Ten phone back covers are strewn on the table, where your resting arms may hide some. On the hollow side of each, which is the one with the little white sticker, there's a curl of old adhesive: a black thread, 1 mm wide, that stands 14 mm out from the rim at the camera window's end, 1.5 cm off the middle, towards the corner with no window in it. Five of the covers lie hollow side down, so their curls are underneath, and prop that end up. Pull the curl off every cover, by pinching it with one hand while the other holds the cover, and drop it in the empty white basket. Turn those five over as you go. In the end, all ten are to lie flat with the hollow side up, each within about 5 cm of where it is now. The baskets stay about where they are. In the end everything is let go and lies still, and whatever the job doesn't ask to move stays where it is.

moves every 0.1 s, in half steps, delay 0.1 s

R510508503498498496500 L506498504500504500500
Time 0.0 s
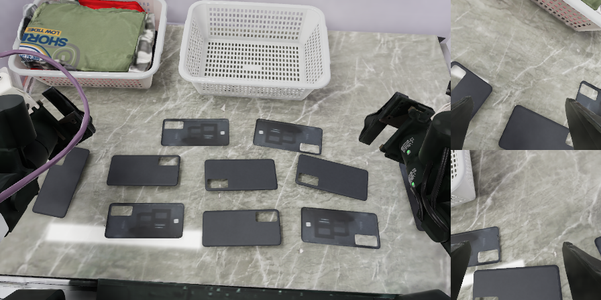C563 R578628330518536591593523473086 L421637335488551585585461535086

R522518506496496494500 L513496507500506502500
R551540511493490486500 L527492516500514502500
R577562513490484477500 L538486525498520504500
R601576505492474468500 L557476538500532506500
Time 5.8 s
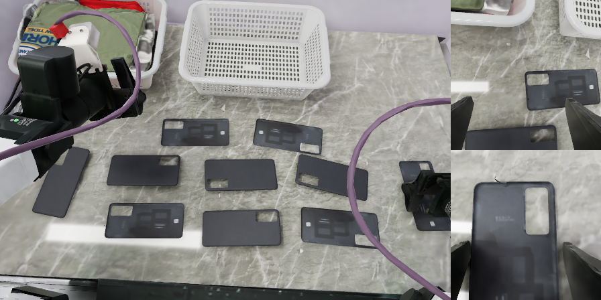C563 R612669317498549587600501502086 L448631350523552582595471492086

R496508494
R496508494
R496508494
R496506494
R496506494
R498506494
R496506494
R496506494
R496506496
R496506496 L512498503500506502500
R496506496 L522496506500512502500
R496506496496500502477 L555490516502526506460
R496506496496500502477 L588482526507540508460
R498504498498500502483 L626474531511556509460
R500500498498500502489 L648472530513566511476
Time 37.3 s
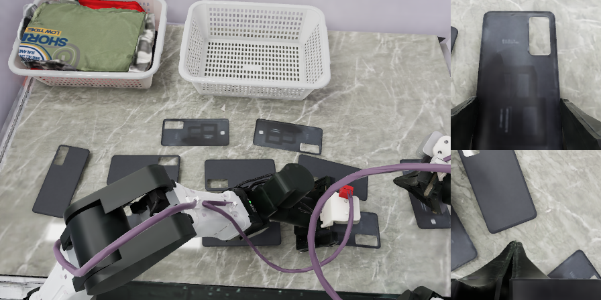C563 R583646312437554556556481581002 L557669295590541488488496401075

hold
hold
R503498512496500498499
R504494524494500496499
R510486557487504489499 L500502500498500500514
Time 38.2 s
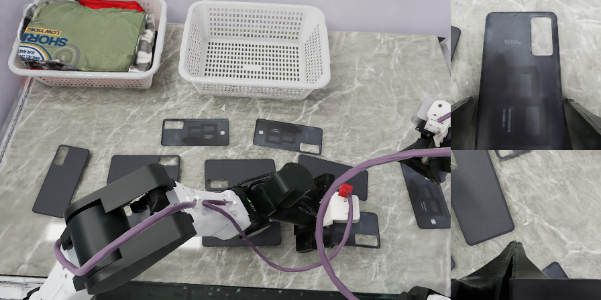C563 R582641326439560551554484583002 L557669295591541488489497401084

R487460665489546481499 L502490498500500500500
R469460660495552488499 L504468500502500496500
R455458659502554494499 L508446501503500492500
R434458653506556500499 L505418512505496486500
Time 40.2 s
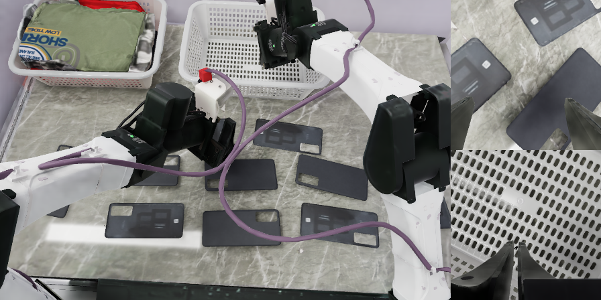C563 R524652393468569565591505540023 L494652340563557554573480435085

R497482514510512497520 L347384552512424469500
R497480514512512497516 L344388541516422471500
R497480516512510497508 L342394529516422471500
R497480514512508499500 L343400517518420473500
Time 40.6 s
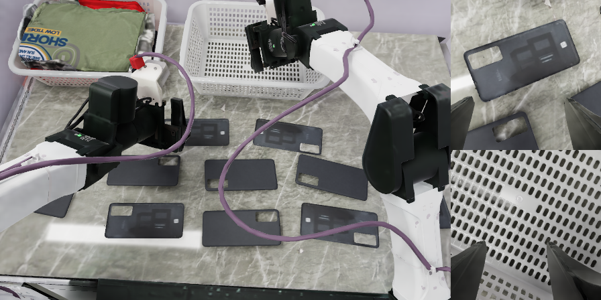C563 R524652393469570565592504539058 L467648343541559569591476468085

R495482514510506499500 L342404509520420473500
R497482514510504501500 L343412497524418474500
R501486510506504500500 L345418486526418476500
R500490506 L367422483529426478500
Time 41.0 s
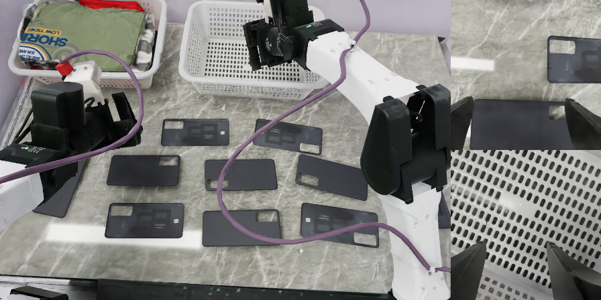C563 R523651394472568568593502536058 L441647339513562577596472505085

R500492502 L385422486531434482500
R500496500 L424422497533450484500
R498496498 L450424507533464486500
L475424520535476490500
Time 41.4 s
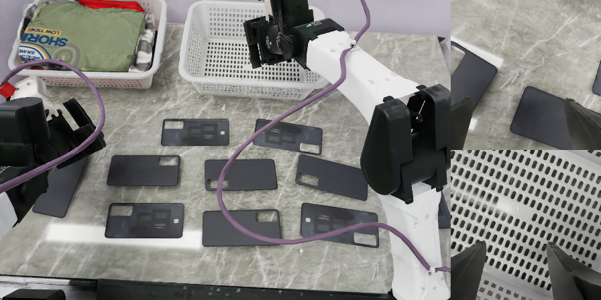C563 R524650395473567569594502535058 L424647332492563577589470533085

L488422527535484490500
L494422532538488491500
L496418534538490491500
L496418534538492491500
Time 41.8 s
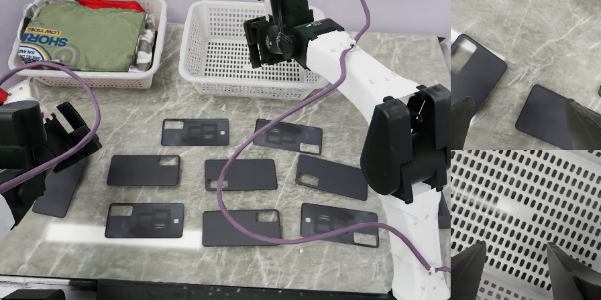C563 R524650395473567569594502535058 L422647331489564576588470538085

L496416534538492493500
L496420534538492493500
L498432534532494496500
L500448532526498496500
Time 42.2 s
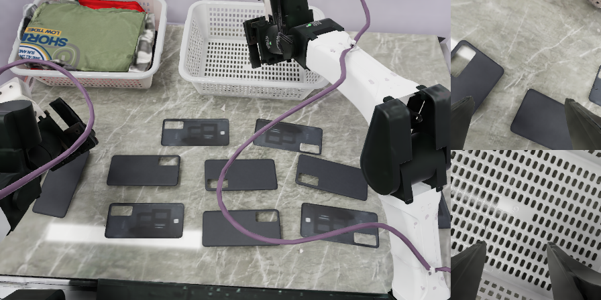C563 R523650395473567569594502535058 L421643332488559580586465539085

L500466526518500499500
L499474522514500501500
L501480516510502501500
L503488510
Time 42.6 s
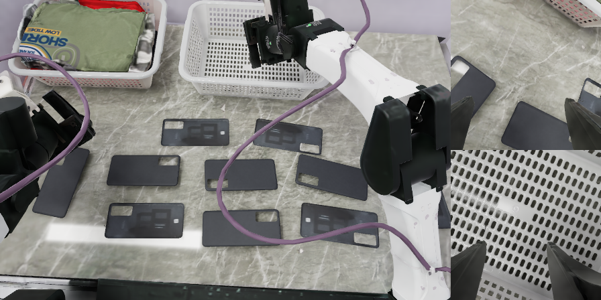C563 R523650395473567569594502535058 L421638335487552584585461537085

L502494504
hold
hold
hold
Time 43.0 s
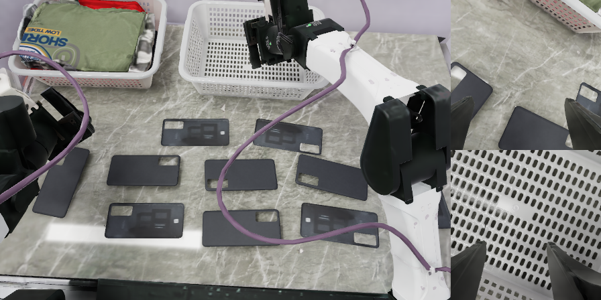C563 R524650395473567569594502535058 L421637335487550585585461536085

R502486498504498502500 L514498505498508502500
R502476496506500504500 L525498510496514502500
R505446488514500505500 L552496521494530506500
R509416479521500509500 L580496531493544509500
R510386475527500510500 L615498536493562513500
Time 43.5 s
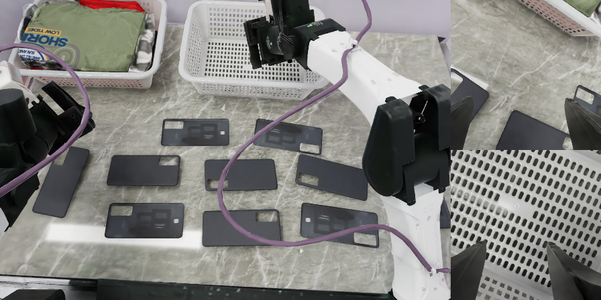C563 R524649393473567569594502535058 L423635338490550586587462532085

R509364481533500512500 L635498537491572515500
R507370489529500510500 L647500532493580517500
R505390492520500507500 L654500528495582518500
R506426496510500503500 L657508515497584518500
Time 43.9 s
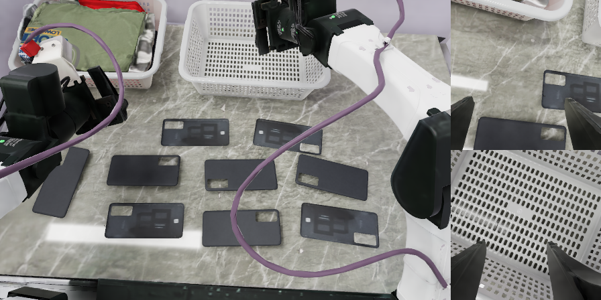C563 R525628390469555578593502536058 L442633346514551585595468504085

R506448498 L659514507497584518500
R506466496 L660518497499586518500
R506478494 L660518491501586516500
R506492494 L663522481503586514500
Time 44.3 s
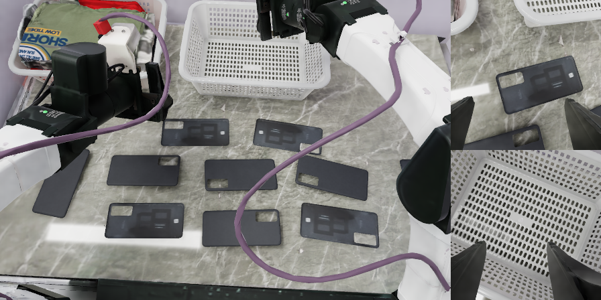C563 R525620390469552580593502536058 L465633351541553575591476467085

R506498496 L665526473503586514500
R504494498 L666532463505586512500
R504490500 L665534457507588512500
R504490500 L665538445509588507500
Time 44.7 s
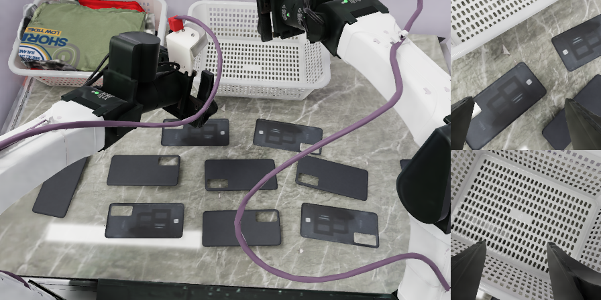C563 R525620389469554579593502536058 L490634352563553557573484434085

R502490502 L662540439510588505500
R502490502 L662544429510588503500
R502490502 L661544425512588501500
R502492500 L659546417514586497500
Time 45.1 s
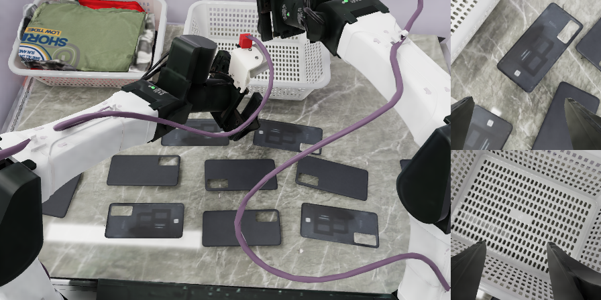C563 R525620389469553579593502536058 L515639347579552532543491410085

R504494500 L654548409514586495500
R504496500 L644556402514584493500
L638556402513582491500
L608564408507570491500
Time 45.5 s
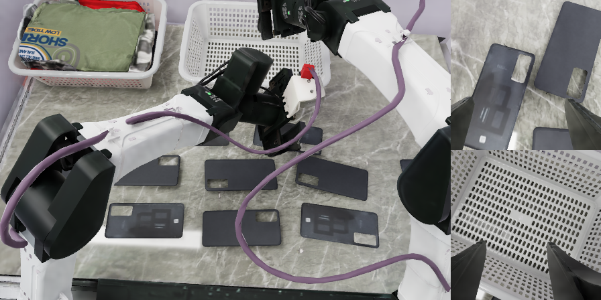C563 R525619389469553579593502536058 L540646338587549505506500400085

R502504502 L583570418502558494500
R502506502 L542576433494540500500
R502506502 L519574451490528505500
R502506502 L503562462488518505500
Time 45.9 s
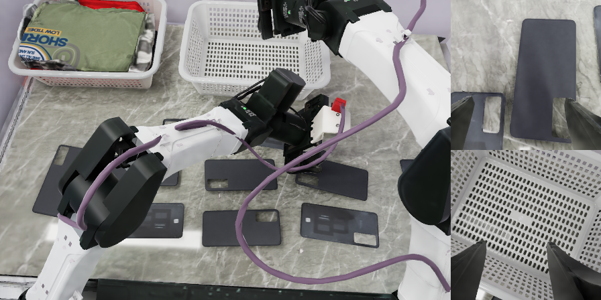C563 R525618389469552579593502536058 L553656330587547487483504401085

R500506500 L502548468488514505500
R500506500 L500532468490512503500
R500504500 L500522470490512503500
R500506500 L502516470492512501500
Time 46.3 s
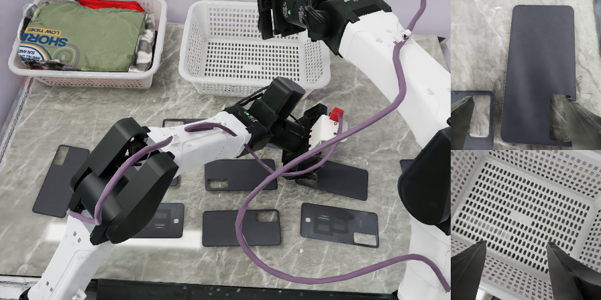C563 R525618389469552579593502536058 L553662330586549484481502402085

R500504500 L502514470492512501500
R500504500 L500516470492512503500
R500504500 L500516470490512503500
R500504500 L500516472492510503500
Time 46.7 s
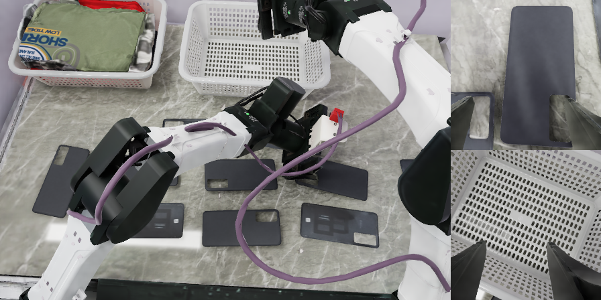C563 R525618389469552579593501536058 L553662329586548483480502402085

R500504500 L498514476492506503500
R500504500 L497510482494504502500
R500504500 L495506490
R500504500 L494506496
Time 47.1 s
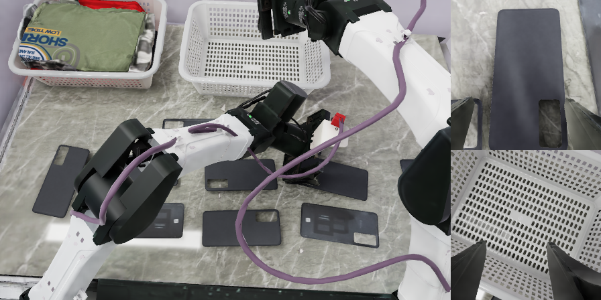C563 R525618389469552579593501536058 L554663326585548478476499403085

R500504500 L494506500
R500504500 L494506500
L496504502
L496504502
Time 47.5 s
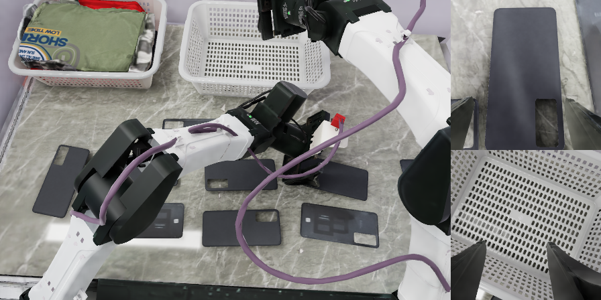C563 R525619389469553579593501536058 L553663326585548478475498403085

L496504502
L496504502
L496504502
L496504502
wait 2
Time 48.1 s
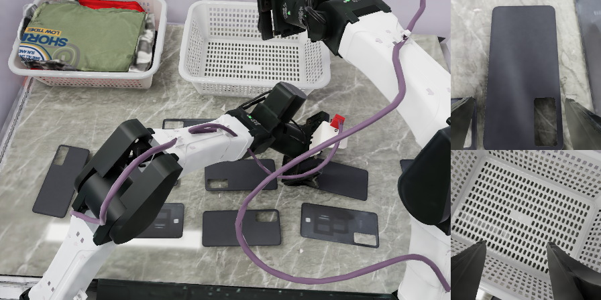C563 R525619389469553579593501536058 L553664325585548477475498403085

L500498504
L500498504
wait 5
L500500502
L500504502
L500512500500500502500
L500518500
L498520500498500504500
L498524500
L498528500
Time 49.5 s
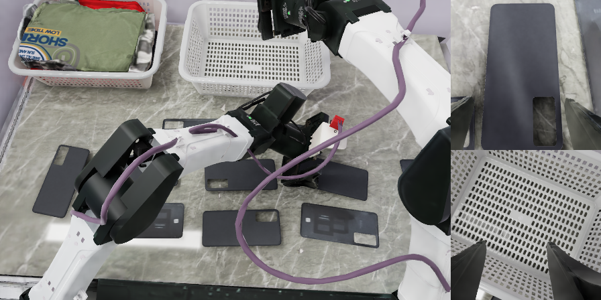C563 R525619389469553579593501536058 L553665325584549477475497403085

L498526500496498504500
L498524500
L498522500
L498518500
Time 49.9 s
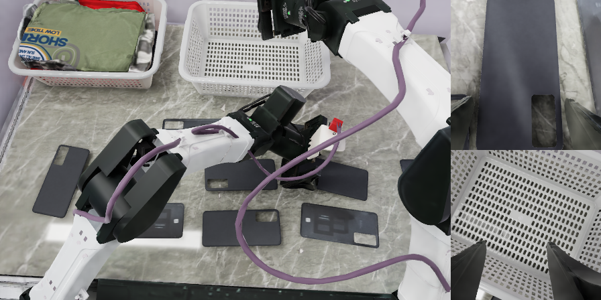C563 R525619389469553579593501536058 L553667325584550477475496403085

L498516502
L500512504
L500510504
L500510502
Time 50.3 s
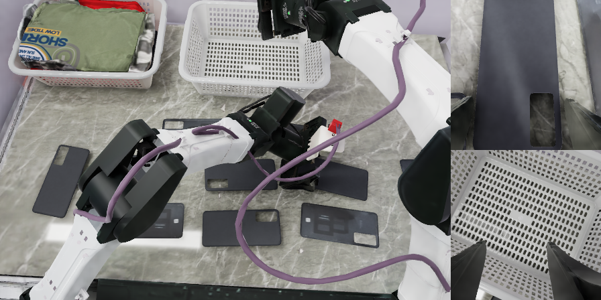C563 R525619389469553579593501536058 L552668325583550476475495403085

L500510504
L500510502
L500508502
hold
hold
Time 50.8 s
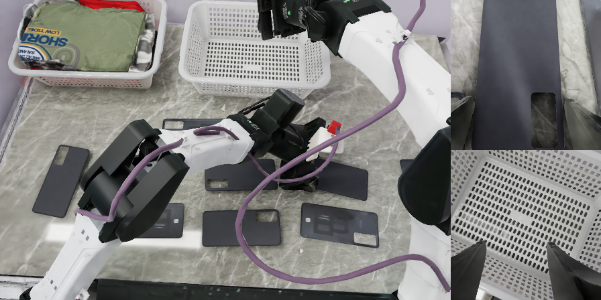C563 R525619389469553579593501536058 L552669325583550477476495403085

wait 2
R512504499496500500500
R524506498494502500500
R547514491488500503528 L500498500500502500478
R571522483480500503528 L500498500500502500478
R594530468472498506520 L500496500500502500483
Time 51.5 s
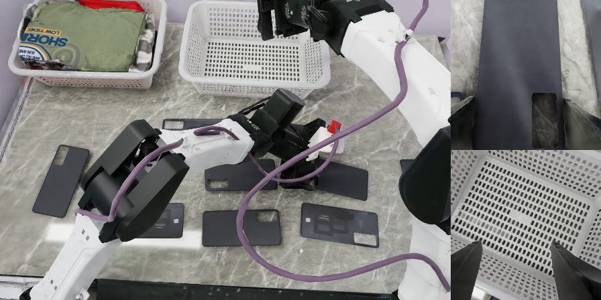C563 R527620389468554578593503536075 L552669325583550477476495403078

R605526453468496508500 L502496498500502500488
R600518435467492512500 L504482500502502498488
R591514424465490516500 L504468502504502496488
R578514412463486523500 L507440508507500491490
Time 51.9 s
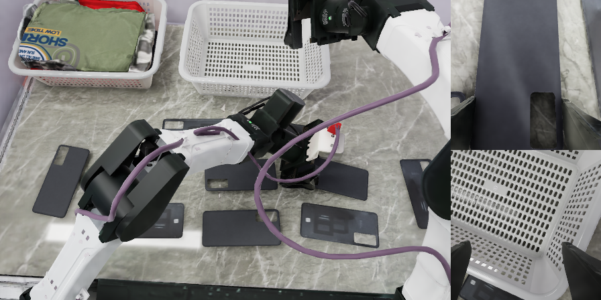C563 R545626386467563570594512533086 L552669325583550477476495403076

R570518403460484527500 L509412509513500487490
R557518394460482533500 L511388519523502478490
R549516388458482537500 L512364529534504470490
R532510384461482541500 L513360539549506459490
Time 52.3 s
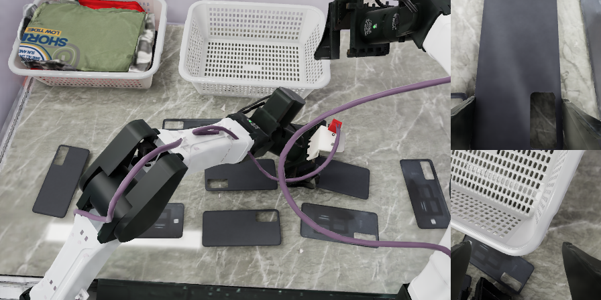C563 R559630375458569559591529531086 L553666325584549478476497403076

R522500384463484545500 L515366543561510452490
R510494387465484548500 L511388545569512447490
R503486390467486552500 L511398543575514447490
R495482394470488554500 L508402530580518444490
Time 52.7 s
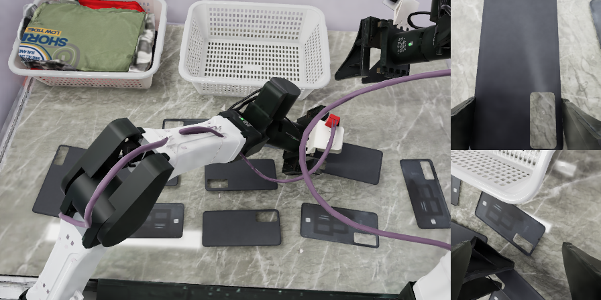C563 R566632362443568546582550527086 L554657330590540485475522406076

R489478397470490556500 L509392519584520444490
R483472403472490558500 L507382510588520442490
R482466409474492560500 L502374504590520440490
R480462413474496560500 L494368498592518440490
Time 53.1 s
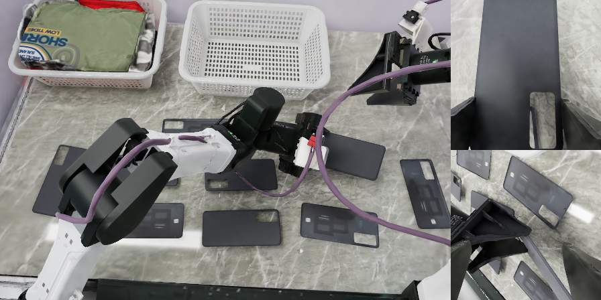C563 R568632351428559537568570521086 L554655332595528488474552419076

R480458417474498560500 L488364497592516440490
R479452423474502562500 L480356493594512441490
R481448429476504562500 L473350490594508441490
R482448435476506562500 L465344488592504444490
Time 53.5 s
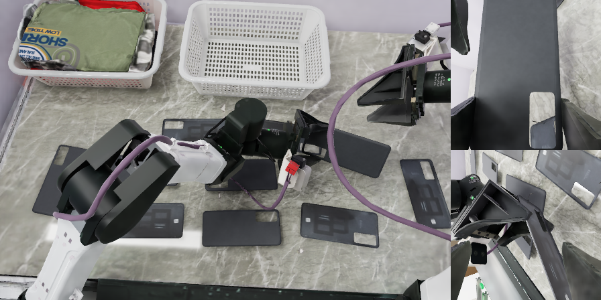C563 R568631341417545533551586511086 L552647331599512488483581443076

R482444441476508562500 L459338487590500444490
R473446450478504556500 L459340489583498448490
R463448456479502550500 L459350489573496453490
R452452465485494539500 L467374490556496462490
